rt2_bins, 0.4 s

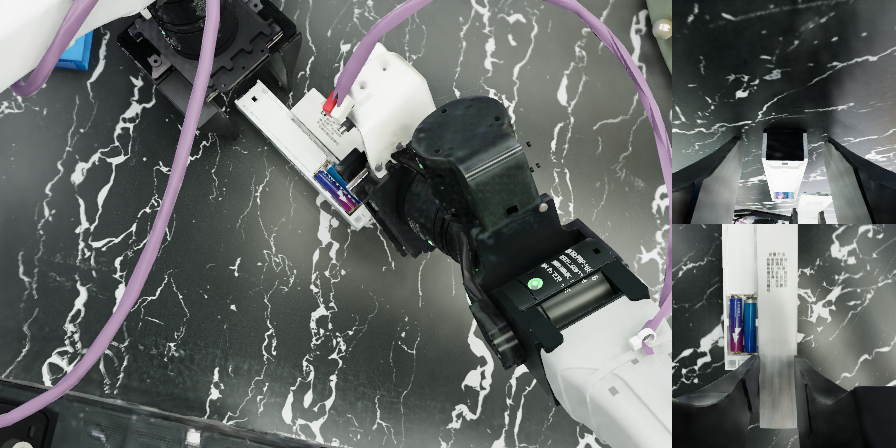R 283 -20 51, 39 58 -72, 84 -55 1, 27. L 333 109 14, -8 -10 -99, 83 -55 -1, 58. Camera 143 -9 767, 13 3 -99, 22 -98 0

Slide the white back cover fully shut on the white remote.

0 130 127 128 128 128 128 254 129 128 130 127 128 128 90
